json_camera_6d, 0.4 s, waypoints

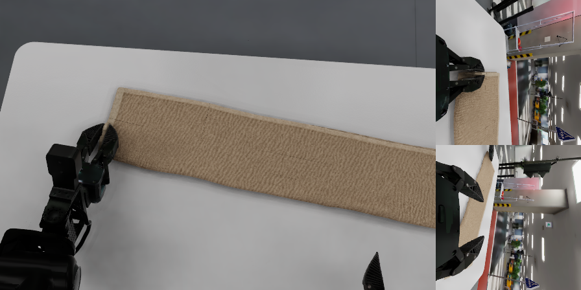R 292 146 831, -10 -90 42, 99 -12 -3, 95. L -223 -30 1061, 16 -69 71, 98 16 -7, 10. Camera 993, 0 -37 -93
{"right": {"position": [0.292, 0.146, 0.831], "rotation": [-0.076, -0.410, -0.909, 0.992, -0.120, -0.029], "gripper": 0.095}, "left": {"position": [-0.223, -0.030, 1.061], "rotation": [0.071, -0.707, -0.704, 0.984, 0.164, -0.065], "gripper": 0.010}}

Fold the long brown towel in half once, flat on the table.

{"right": {"position": [0.292, 0.146, 0.831], "rotation": [-0.077, -0.410, -0.909, 0.992, -0.121, -0.029], "gripper": 0.095}, "left": {"position": [-0.234, -0.058, 1.001], "rotation": [0.075, -0.711, -0.699, 0.984, 0.168, -0.065], "gripper": 0.000}}
